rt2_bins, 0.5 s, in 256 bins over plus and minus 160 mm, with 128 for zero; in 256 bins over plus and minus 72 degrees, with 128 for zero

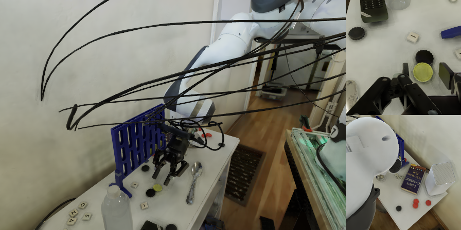R 529 140 37, 19 75 -63, 97 -25 0, 49. Camera 326 569 503, 32 -85 -42, -93 -36 1

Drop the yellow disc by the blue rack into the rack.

0 128 129 120 128 128 128 113
